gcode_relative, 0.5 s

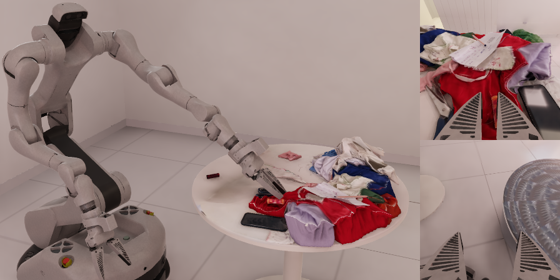R 431 -240 -203, 50 -2 -86, 0 -100 3, 119. L 853 193 60, 75 15 -65, 20 -98 -1, 31. Base. Camera 1565 -1231 836, -55 76 -34, 81 59 0

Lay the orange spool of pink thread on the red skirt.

T1 G91 G1 X0.0 Y0.0 Z0.0 A0.0 B0.0 C0.0 S118.5
T2 G91 G1 X-24.1 Y-22.3 Z24.9 A-0.4 B0.5 C-1.4 S33.3
